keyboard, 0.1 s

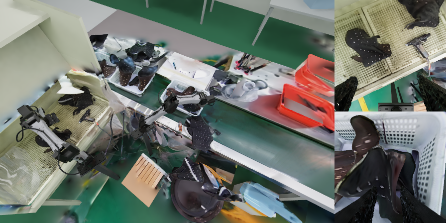R 271 1181 797, -2 79 62, 92 25 -29, 37. L -771 945 462, -29 89 37, 79 0 61, 94. Camera 1315, 0 86 51, 100 0 0

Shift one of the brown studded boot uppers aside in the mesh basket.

R> f4 w3 x1
